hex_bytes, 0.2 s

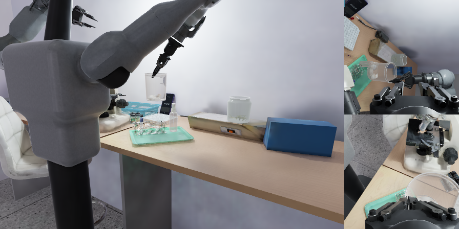R -88 49 1013, -55 83 10, 12 -4 99, 4. L -388 -205 1164, 90 41 -14, 39 -91 -12, 32. Camera 336, 0 22 98, 100 0 0

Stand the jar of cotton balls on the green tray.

7F870A83182781B7CBFFF800800800800800800A47
